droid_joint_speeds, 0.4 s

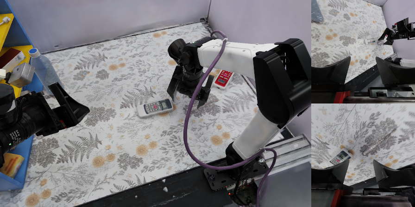R joints 14 89 58 -49 11 53, 269 -242 62, 21 -16 -97, -63 -77 -1, 84. L joints -37 48 48 -29 1 -33, 217 116 232, 69 -53 -48, -29 -82 49, 84. Camera -137 3 702, 55 -17 -82, -31 -95 0

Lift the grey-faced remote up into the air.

[0.10, 0.02, 0.02, 0.11, -0.13, -0.58, 0.00, 0.00, 0.00, 0.00, 0.00, 0.00, 0.00, 0.00]
